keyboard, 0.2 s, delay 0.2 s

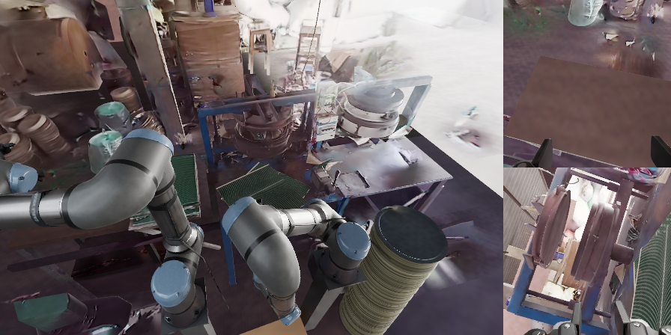R 41 841 645, -1 0 100, 34 94 0, 34. L -812 635 581, -27 82 51, 88 0 47, 88. Camera 1013, 0 69 72, 100 0 0

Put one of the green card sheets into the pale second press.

R> a10 f26 s25 q1 j5 x1
